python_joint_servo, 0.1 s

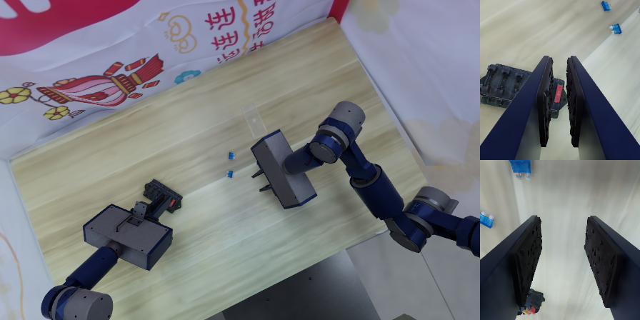R joints -62 107 73 -86 8 110 112, 412 -35 71, 4 27 -96, -100 -7 -6, 31. L joints -101 -97 102 -119 -24 100 19, 465 199 92, 34 -56 -76, -70 -69 19, 9. Camera 372 51 868, 14 -8 -99, -43 -90 1
right.servo_j([-1.079, 1.864, 1.271, -1.504, 0.142, 1.918, 1.951])
right.gripper.move(0.031)
left.servo_j([-1.757, -1.701, 1.778, -2.073, -0.413, 1.742, 0.338])
left.gripper.move(0.009)

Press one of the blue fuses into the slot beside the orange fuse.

right.servo_j([-1.046, 1.840, 1.239, -1.543, 0.041, 2.067, 2.034])
left.servo_j([-1.769, -1.811, 1.678, -2.132, -0.382, 1.856, 0.053])
left.gripper.move(0.018)
